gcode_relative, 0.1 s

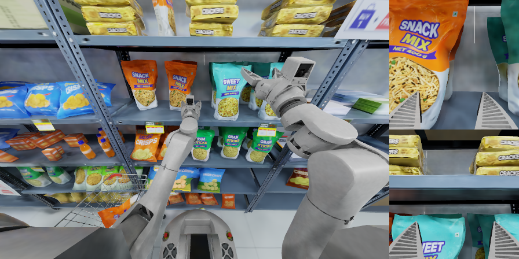R 393 -237 259, 96 -2 29, -1 -100 0, 118. L 579 44 63, 100 0 3, 0 -100 0, 100. Base. Camera -110 23 299, 84 0 -54, 0 -100 0

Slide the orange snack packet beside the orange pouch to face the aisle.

T1 G91 G1 X0.0 Y0.0 Z0.0 A0.0 B0.0 C0.0 S120.0
T2 G91 G1 X-0.5 Y-0.2 Z0.6 A0.0 B0.0 C0.0 S99.9
